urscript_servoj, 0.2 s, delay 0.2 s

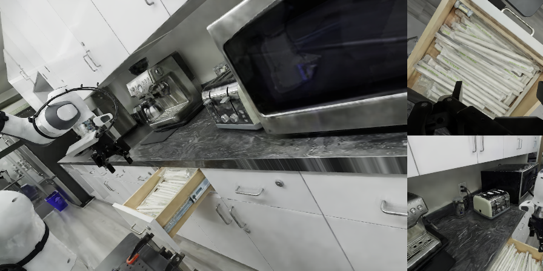R joints 23 -15 14 -151 6 136 -7, 329 243 104, -1 0 -100, -61 80 1, 87. Camera 138 -698 333, 49 81 -32, 62 -58 -53
servoj([0.3984, -0.2576, 0.2366, -2.6366, 0.1090, 2.3675, -0.1190])
rq_move(0)

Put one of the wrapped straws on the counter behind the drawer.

servoj([0.3987, -0.2449, 0.2384, -2.6175, 0.0890, 2.3668, -0.0977])
